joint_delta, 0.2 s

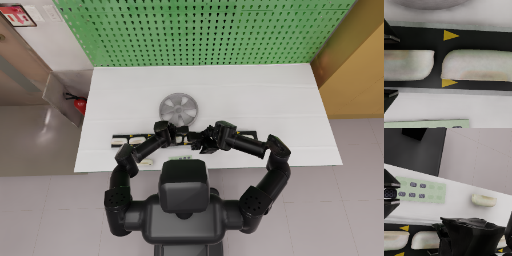R joints -64 -43 90 -107 -28 36 44, 388 -42 205, -10 48 -87, 98 19 0, 12. L joints -47 17 -75 -63 -9 43 -58, 489 95 55, 1 -14 -99, -100 -7 0, 63. Camera -23 -20 1427, 40 -1 -92, 0 -100 1

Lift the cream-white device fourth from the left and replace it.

R499498499499498501500488 L500500500499500500500502
